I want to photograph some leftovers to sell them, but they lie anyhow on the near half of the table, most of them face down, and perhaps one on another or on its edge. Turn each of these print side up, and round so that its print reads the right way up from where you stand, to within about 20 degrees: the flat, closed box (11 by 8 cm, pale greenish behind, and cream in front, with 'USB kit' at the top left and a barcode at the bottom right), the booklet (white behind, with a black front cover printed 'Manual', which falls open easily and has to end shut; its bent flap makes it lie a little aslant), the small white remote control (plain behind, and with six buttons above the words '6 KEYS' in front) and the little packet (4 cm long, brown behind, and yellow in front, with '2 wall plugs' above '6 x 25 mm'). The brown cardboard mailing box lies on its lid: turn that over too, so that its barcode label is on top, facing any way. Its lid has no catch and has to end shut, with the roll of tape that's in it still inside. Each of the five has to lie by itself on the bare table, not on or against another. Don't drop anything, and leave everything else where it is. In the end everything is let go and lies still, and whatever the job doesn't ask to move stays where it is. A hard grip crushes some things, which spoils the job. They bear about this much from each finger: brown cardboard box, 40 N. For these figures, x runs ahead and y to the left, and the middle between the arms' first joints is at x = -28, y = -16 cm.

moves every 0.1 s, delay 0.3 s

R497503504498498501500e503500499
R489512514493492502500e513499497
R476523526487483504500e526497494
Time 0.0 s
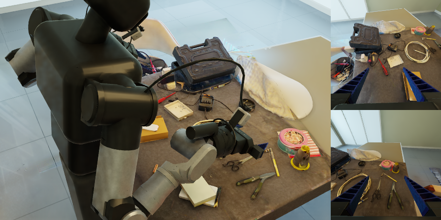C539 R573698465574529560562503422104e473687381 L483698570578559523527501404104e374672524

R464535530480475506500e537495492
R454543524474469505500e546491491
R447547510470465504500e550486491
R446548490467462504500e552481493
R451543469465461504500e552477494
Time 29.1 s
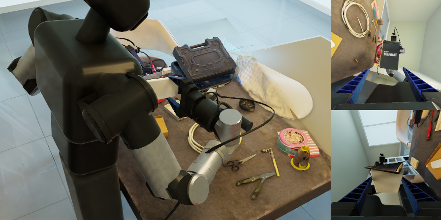C539 R501681510442496582491600499083e509684401 L480679516579526444524404489102e377677518

hold
hold
hold
L505502494
L508504489
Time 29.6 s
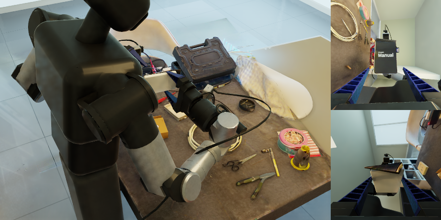C539 R499678513443485581489599511083e505687406 L483676513581515443510401489102e381681514

L508503488
L508501491
L508501494
L507500495e498498504
L506500496e496497505
L503501497
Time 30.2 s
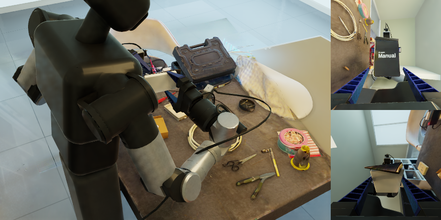C539 R500678513444484581489599511083e505687406 L486678509581515443510401489102e383683512

L503501497
L504501497
L505500497
L504500498
L502499499500500500460
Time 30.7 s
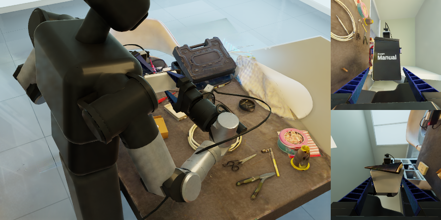C539 R500678513444484581489599511083e505687406 L489678507581515443510401489102e383682513

L501499500500500500460e498498503
L501499500501500500460
L500500500501500500460
L500500500500500500460
L500501500500500500460
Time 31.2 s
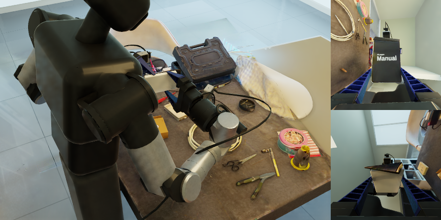C539 R500678513444484581489599512083e505687406 L490678507581515443510401489084e383683513

hold
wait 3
R499500500500500500521
R499500500500500500521
R500500500500500499518
hold
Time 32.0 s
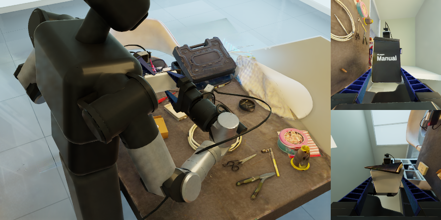C539 R500678513444484581489599512084e505687406 L490678506581515443510401489084e383682514

hold
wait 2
R507502491
R513503483
R520491473
R524478468
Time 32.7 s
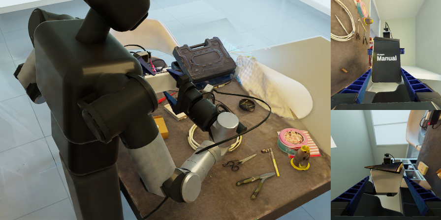C539 R500678513443485581490599512103e506687405 L490678506581515443510401489084e383682514

R515483480
R503496494
R498501499
hold
hold
